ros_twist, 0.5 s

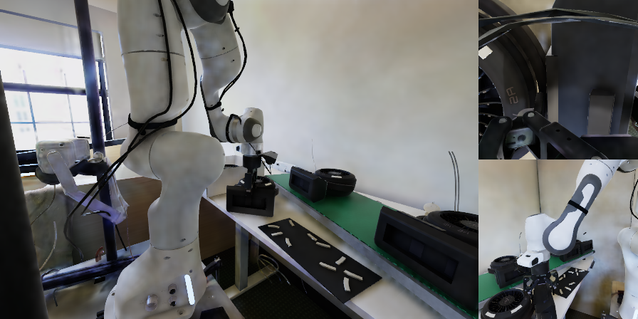R 351 209 82, 0 0 -100, -69 -72 0, 86. Camera -75 -438 381, 48 85 -20, 87 -49 1

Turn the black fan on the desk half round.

twist: {linear: {x: 0.000, y: 0.000, z: 0.000}, angular: {x: 0.00, y: 0.00, z: 0.00}}
gripper: {position: 0.065}
